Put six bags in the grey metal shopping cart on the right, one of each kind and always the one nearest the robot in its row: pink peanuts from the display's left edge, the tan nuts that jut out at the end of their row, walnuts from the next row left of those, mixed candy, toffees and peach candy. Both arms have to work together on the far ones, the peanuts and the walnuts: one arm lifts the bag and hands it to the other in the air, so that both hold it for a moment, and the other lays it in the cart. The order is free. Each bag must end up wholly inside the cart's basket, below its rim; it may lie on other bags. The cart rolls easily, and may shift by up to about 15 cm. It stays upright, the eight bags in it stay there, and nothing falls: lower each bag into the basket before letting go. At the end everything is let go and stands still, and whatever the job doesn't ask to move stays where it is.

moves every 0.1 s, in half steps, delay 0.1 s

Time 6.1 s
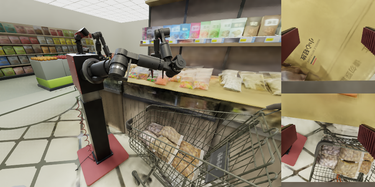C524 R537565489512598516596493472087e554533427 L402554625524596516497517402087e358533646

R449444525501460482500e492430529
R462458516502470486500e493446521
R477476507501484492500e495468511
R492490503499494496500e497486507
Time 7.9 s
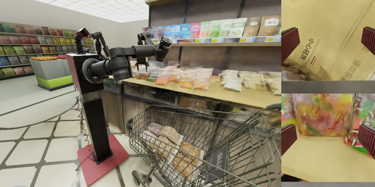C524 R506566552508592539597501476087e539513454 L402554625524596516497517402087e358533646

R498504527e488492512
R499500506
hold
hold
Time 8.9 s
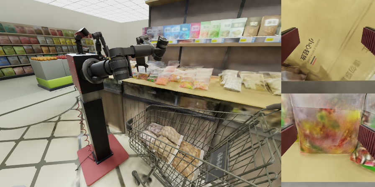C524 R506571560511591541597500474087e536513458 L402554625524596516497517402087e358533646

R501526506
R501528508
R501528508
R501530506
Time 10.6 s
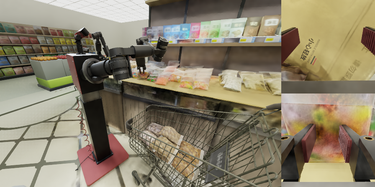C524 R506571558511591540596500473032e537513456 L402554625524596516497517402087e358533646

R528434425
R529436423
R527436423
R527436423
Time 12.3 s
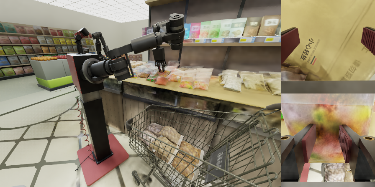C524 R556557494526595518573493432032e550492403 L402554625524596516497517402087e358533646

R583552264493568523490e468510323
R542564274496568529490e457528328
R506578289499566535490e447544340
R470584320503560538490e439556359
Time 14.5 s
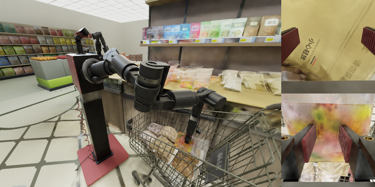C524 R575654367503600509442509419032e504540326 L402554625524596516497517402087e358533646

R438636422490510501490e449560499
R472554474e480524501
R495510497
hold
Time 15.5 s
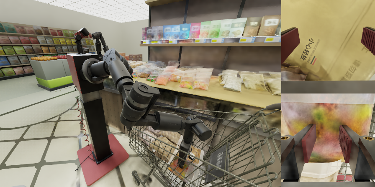C524 R568675358503600505439506421032e496552326 L402554625524596516497517402087e358533646

R500522502
R500510500500500500531
R500502500500500500531
R498502500500500500528
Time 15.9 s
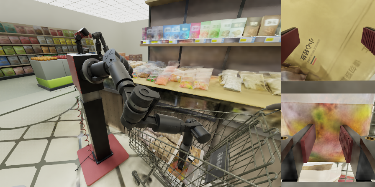C524 R568677358503600505439506421043e496554327 L402554625524596516497517402087e358533646

R500500500500500500510
hold
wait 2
R499456506498496500500
R499412510496494501500
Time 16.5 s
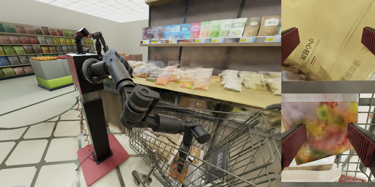C524 R567676358503600505439505421061e497553327 L402554625524596516497517402087e358533646

R504398528490480501506
R504402542484470504506
R503404548482468505510
R505402552482466503507
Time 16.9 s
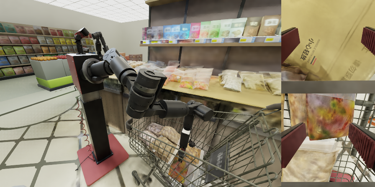C524 R567654366500600495454496411067e505539326 L402554625524596516497517402087e358533646

R503402552482464503509
R505404552482466505507
R505402552482466505509
R505402552482466503507
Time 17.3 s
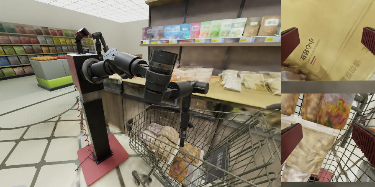C524 R567637374499599484474484405075e517528331 L402554625524596516497517402087e358533646

R505404552482468503509
R506402554482468505507
R505442534490480501505
R503484510498494498500
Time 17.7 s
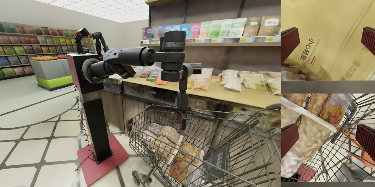C524 R568617386502596473497473404083e530517340 L402554625524596516497517402087e358533646

hold
hold
hold
hold
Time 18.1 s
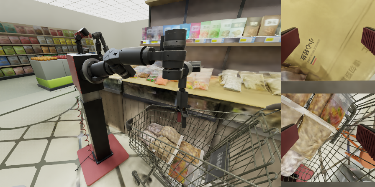C524 R568617386502596472497473404083e531515341 L402554625524596516497517402087e358533646

R512488510500496498500e507490507
R540460541503488493500e518468524
R571422587508476489500e531442546
R587390639512462486500e543422573
R578372693514450484500e551412600
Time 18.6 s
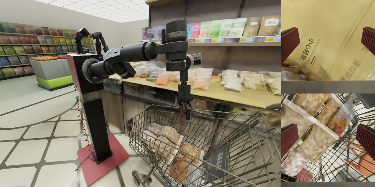C524 R578606398511597477508476403083e535507348 L402554625524596516497517402087e358533646

R551366741516442486500e550412624
R506374778517434492500e545420645
R454390798520428495500e537434656
R402414791518428501500e525452658
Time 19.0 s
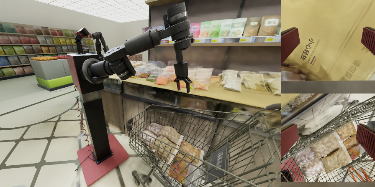C524 R585579450525597498549486414083e544491374 L402554625524596516497517402087e358533646

R366438764517432506500e514470654
R354456719516440510500e505486633
R371472656512454510500e500496601
R418488589505474507500e499500563
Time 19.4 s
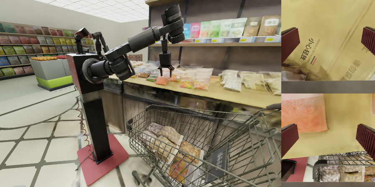C524 R556566504515596522585499448083e548485402 L402554625524596516497517402087e358533646

R467496535502490502500e498500527
R493500507
hold
hold
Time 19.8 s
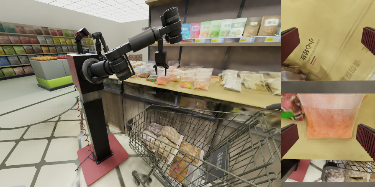C524 R552565508513596523588500452083e547485408 L402554625524596516497517402087e358533646

hold
R500510502
R501522504
R503530504
R503530504
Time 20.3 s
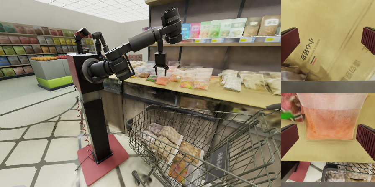C524 R552568509513596524588500452083e548485408 L402554625524596516497517402087e358533646

R502530502
R500520502
R500520502
R501524504
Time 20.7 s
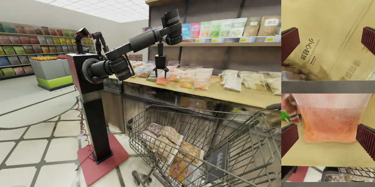C524 R552573509513596524587500451083e548487408 L402554625524596516497517402087e358533646

R502530502
R500530502
R500530502
R500520502
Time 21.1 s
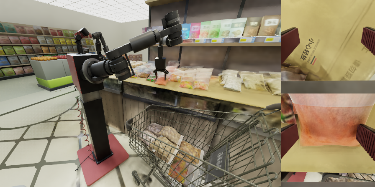C524 R553578510513596524587500451083e549488409 L402554625524596516497517402087e358533646

R502508500498502500460
R500502500498502500460
R498500500500500500460
R500500500500500500460
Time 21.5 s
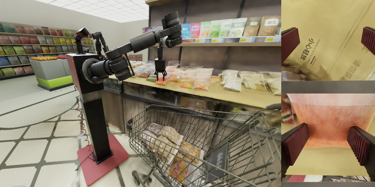C524 R553580510513597523587500451046e549488410 L402554625524596516497517402087e358533646

R500500500500500500463
R500500500500500500470
R500500500500500500470
R500502500500500502470
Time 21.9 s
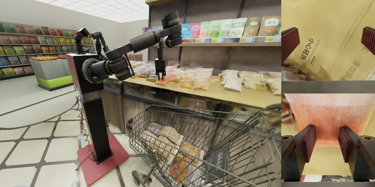C524 R553580510513597523587500451031e549488410 L402554625524596516497517402087e358533646

R497466490
R493430481
R499420462
R504426447
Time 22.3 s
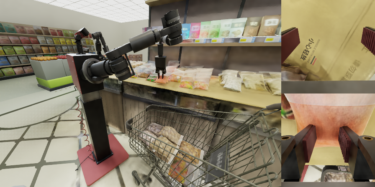C524 R552572506512597522587500451031e548487407 L402554625524596516497517402087e358533646

R507432438
R509434438
R505460465
R501488492
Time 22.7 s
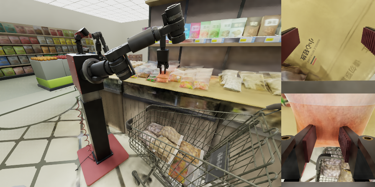C524 R554559494512597522587500451030e547485397 L402554625524596516497517402087e358533646

hold
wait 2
R518502481500508500490e500502486
R564516426498534502490e496508446
R608540351495566507490e492520400
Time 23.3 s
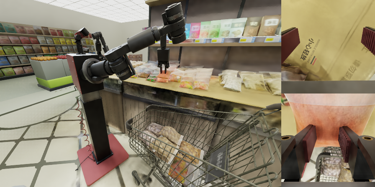C524 R559560488514597521581501442030e546487388 L402554625524596516497517402087e358533646

R627566286492590511490e483540365
R605596245490602518490e472562346
R558626231490606526490e457582344
R504646247490600530490e448592360
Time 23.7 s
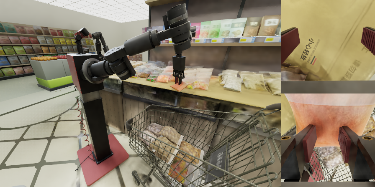C524 R579575446512599506531502405030e543495366 L402554625524596516497517402087e358533646

R460646290490584532490e447600384
R438626349490562530490e456588419
R450580416495536519490e471556456
R478532471499514506490e487524482
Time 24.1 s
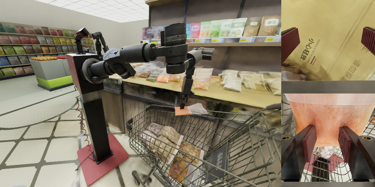C524 R572602407492600497475495403030e534512345 L402554625524596516497517402087e358533646

R495506495
hold
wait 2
R519522489502506498490e493514491
R559580463506524489490e476556471
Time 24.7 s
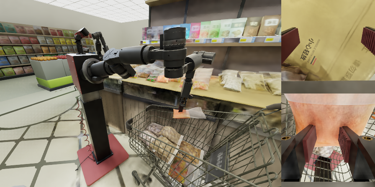C524 R571605405491600498471495404030e531517342 L402554625524596516497517402087e358533646

R587656431511542480490e451608453
R579720414509546478490e435648455
R539750422506540483490e434662475
R501730451503526490490e441644496
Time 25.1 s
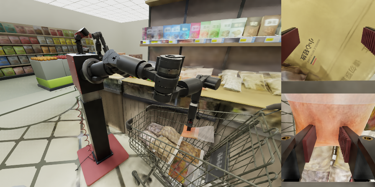C524 R587639390506600503446506416030e523536335 L402554625524596516497517402087e358533646

R482652484501512496490e463594507
R486564500e485540506
R497512505
hold
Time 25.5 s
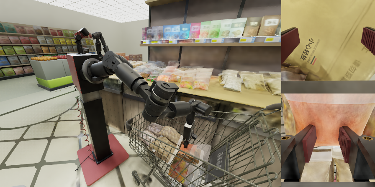C524 R585666386509600504439509421031e515554336 L402554625524596516497517402087e358533646

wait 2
R500512500
R500524500
R500528500
R500530500
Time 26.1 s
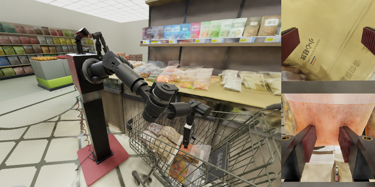C524 R586668387510599504439509421030e515556336 L402554625524596516497517402087e358533646

R500522500
R498510502500500500532
R498502500500500500532
R500500500500500500529
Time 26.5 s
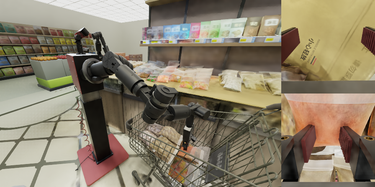C524 R586672387510599504439509421051e515558337 L402554625524596516497517402087e358533646

R500500500500500500510
hold
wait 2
R500458500500500500505
R500416500500500500505
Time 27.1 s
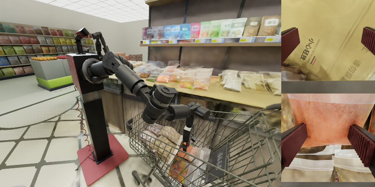C524 R585671387509599504439509421061e515557337 L402554625524596516497517402087e358533646

R502402500500498500524
R502406498500498500522
R502448498500500500515
R502486498
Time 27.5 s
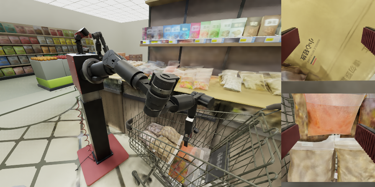C524 R586653387510599505440510421082e516546333 L402554625524596516497517402087e358533646

hold
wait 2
R505482503e506490501
R516434514500496500500e523460505
R527374536500490500500e542422512
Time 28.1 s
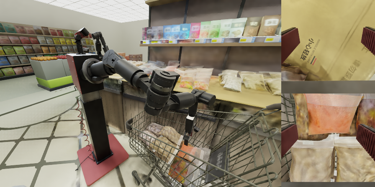C524 R586649387509600504440509421084e518542334 L402554625524596516497517402087e358533646

R524324565498482502500e560390526
R498296597497472507500e569368547
R460290627495462511500e572360568
R416304643492452515500e570362591
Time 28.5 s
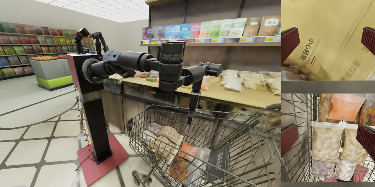C524 R587612403504600505452506412084e529521340 L402554625524596516497517402087e358533646

R381328642489446520500e562376610
R360362621485444522500e554396620
R360396593483448523500e543422613
R383432559484458518500e530448595
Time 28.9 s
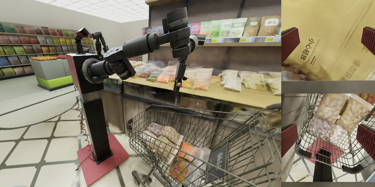C524 R561579430489599495488494401084e541498360 L402554625524596516497517402087e358533646

R428460533490474512500e514470559
R471484512495490505500e506488525
R494498503
hold
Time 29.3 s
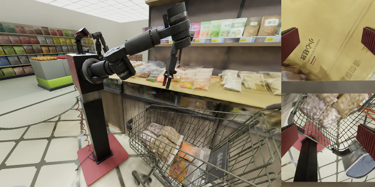C524 R548572436483597486505487401084e545491372 L402554625524596516497517402087e358533646

hold
hold
R505498507502498498500e500498502
R512494529503494493500e503492518
R522490557505490489500e506480544
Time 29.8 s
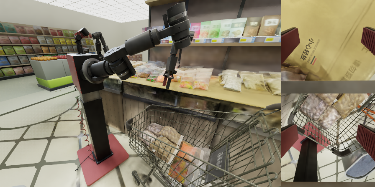C524 R548571437484598486505487401084e545490374 L402554625524596516497517402087e358533646

R529484589506484485500e508472568
R531480619507480481500e507466588
R525476648511474476500e501462607
R514474670512468474500e493460620
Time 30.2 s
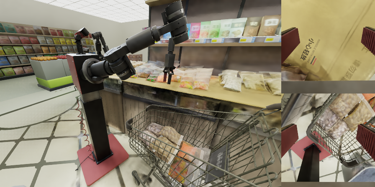C524 R555568457497600491516491402084e546485388 L402554625524596516497517402087e358533646

R495472691514464474500e483462634
R472474710515462476500e470468646
R444478718515458478500e457474652
R416484720515454478500e445482649
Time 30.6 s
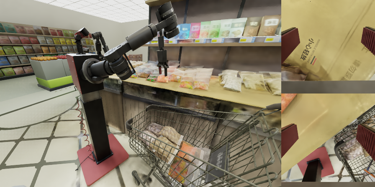C524 R552562498516599503540497409084e542478416 L402554625524596516497517402087e358533646

R390492716515454480500e432492645
R362502706516454484500e421500639
R341508688516454486500e413508626
R332516664514456488500e409514612
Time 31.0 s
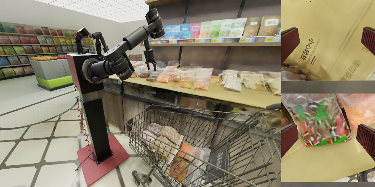C524 R529561542525594523568499427084e528476445 L402554625524596516497517402087e358533646

R328522640511460490500e409520598
R333524615509464493500e411524583
R345526589510468497500e422522564
R368524563508474497500e434520548
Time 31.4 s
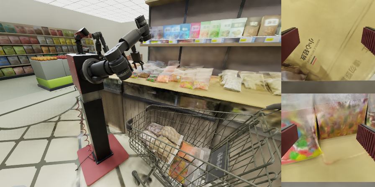C524 R491565572522589539587500451084e509480465 L402554625524596516497517402087e358533646

R403518542504482497500e450516533
R443512522502490500500e469510521
R477506507e489504508
R496502503
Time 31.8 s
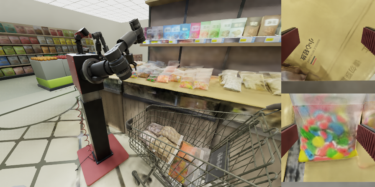C524 R477568578519588543591501459084e501483471 L402554625524596516497517402087e358533646

hold
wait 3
R503510504
R503522508
R503528510
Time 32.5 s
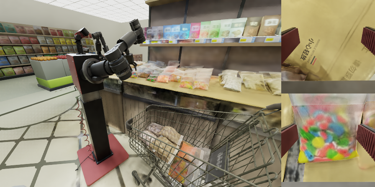C524 R477569579519588543591501459084e501483471 L402554625524596516497517402087e358533646

R503528510
R503522506
R503522506
R505524509
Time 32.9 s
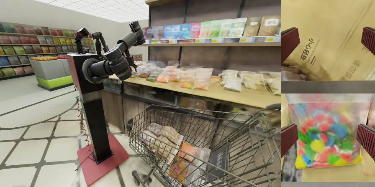C524 R478574581519588543591501459084e501486473 L402554625524596516497517402087e358533646

R505528509
R503528510
R503522506
R502510502500500500460
